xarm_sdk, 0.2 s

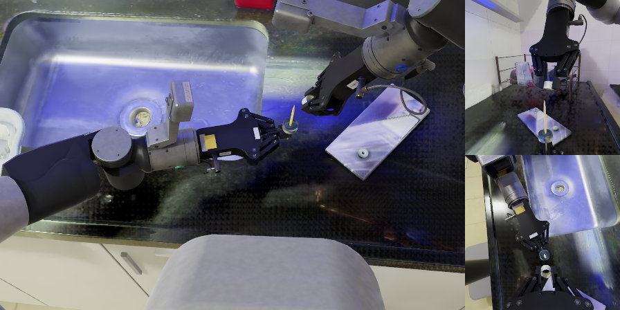R 420 -47 175, 10 50 -86, 96 -28 -4, 15. L 424 -11 80, 20 -98 -8, -98 -20 0, 2. Camera -3 7 858, 44 7 -89, 2 -100 -7
right.set_servo_cartesian([420.4, -46.9, 174.8, -177.0, -30.5, 72.4])
right.set_gripper_position(182)
left.set_servo_cartesian([423.8, -10.8, 79.7, -178.8, -85.1, -79.4])
left.set_gripper_position(30)

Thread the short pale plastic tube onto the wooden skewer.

right.set_servo_cartesian([424.0, -36.5, 174.7, -177.6, -23.8, 73.2])
right.set_gripper_position(0)
left.set_servo_cartesian([423.8, -10.9, 79.8, -178.9, -85.1, -79.4])
left.set_gripper_position(0)
